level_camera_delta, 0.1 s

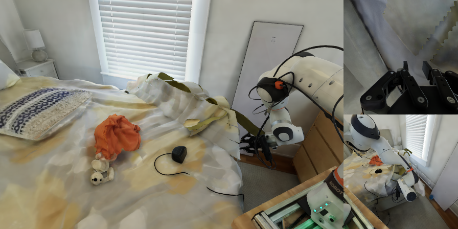R 461 794 847, -74 59 32, -41 -77 48, 36. Camera 712, 2 56 83, 100 -4 0

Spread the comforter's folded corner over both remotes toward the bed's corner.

R484505492501501500501
